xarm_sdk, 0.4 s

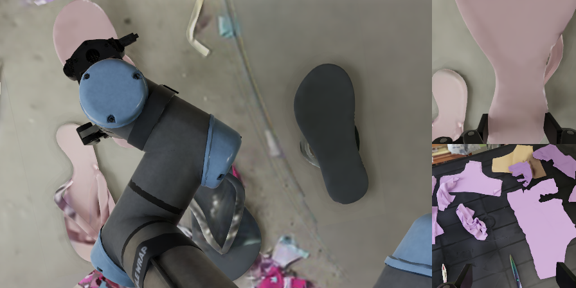R 374 -362 432, 51 1 -86, 1 -100 -1, 88. L 377 811 -641, -19 -3 -98, 47 -88 -6, 61. Camera 468 786 368, -12 -12 -99, 3 -99 11
right.set_servo_cartesian([373.6, -362.3, 432.1, -179.4, -30.5, 0.2])
right.set_gripper_position(850)
left.set_servo_cartesian([377.4, 811.0, -641.0, -176.2, 10.6, 28.8])
left.set_gripper_position(596)

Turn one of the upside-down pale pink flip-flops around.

left.set_servo_cartesian([373.7, 814.1, -647.6, -176.2, 10.6, 27.2])
left.set_gripper_position(207)
